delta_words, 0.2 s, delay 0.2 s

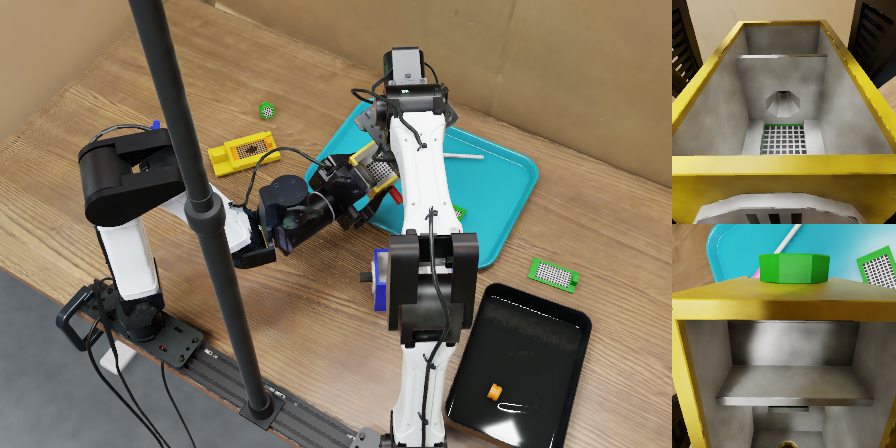R 87 830 708, -3 88 47, 60 39 -70, 89. L 52 863 688, 75 2 66, 60 39 -70, 70. Camera 1067, -1 83 56, 100 1 0

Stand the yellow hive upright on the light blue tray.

R down 4 near 2 tipnear 1 open 1 L left 1 up 5 near 1 tipaway 1 tipright 1 close 41
